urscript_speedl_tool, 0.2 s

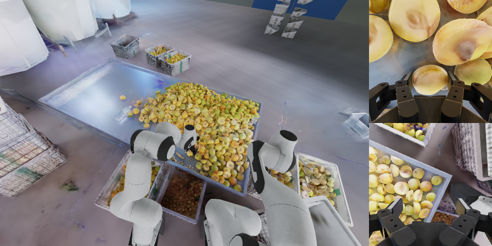R 455 828 362, -1 100 0, -5 0 -100, 85. L 76 1137 626, 6 100 -6, 84 -8 -53, 53. Camera 1545, 2 76 64, 100 -2 0

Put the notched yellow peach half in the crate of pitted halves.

speedl(in_tool([0.000, 0.000, 0.000, 0.00, 0.00, 0.00]), a=5) # right
rq_move(0) # right
speedl(in_tool([0.008, 0.012, -0.118, 0.02, 0.04, 0.00]), a=5) # left
rq_move(95) # left
